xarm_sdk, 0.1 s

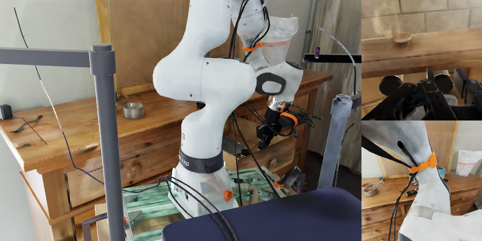R 298 -388 -87, 19 13 -97, -28 96 7, 31. Camera -741 288 506, 88 -27 -38, -29 -96 0
arm.set_servo_cartesian([298.1, -388.3, -86.9, 175.6, 12.5, -164.5])
arm.set_gripper_position(299)

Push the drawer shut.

arm.set_servo_cartesian([259.4, -395.5, -129.7, 172.4, 14.2, -165.1])
arm.set_gripper_position(0)
